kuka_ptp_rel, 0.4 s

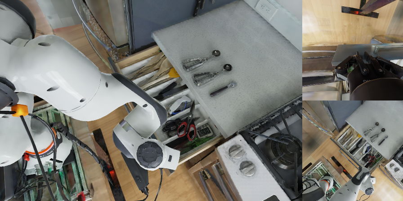R joints -16 11 -11 -148 45 157 -75, 391 -193 -59, 15 18 -97, -11 98 17, 27. Camera 299 -345 783, 18 41 -89, 92 -39 1

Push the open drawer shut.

PTP_REL {A1 -0.31, A2 4.90, A3 3.50, A4 7.28, A5 3.89, A6 1.36, A7 -0.58}
GRIP(27.3)
